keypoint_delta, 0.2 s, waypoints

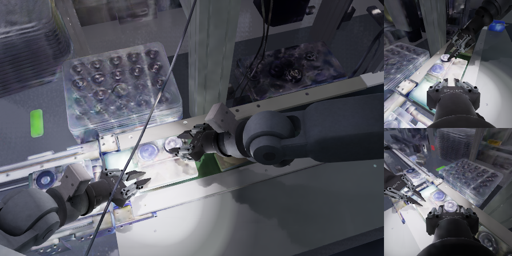R -42 725 395, -62 70 34, 48 -1 88, 43. L -115 744 313, 58 63 52, 66 0 -75, 20. Camera 778, 0 85 52, 100 0 0

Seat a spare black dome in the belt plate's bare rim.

R498506500505500509495500491 L499503498501502496494502502
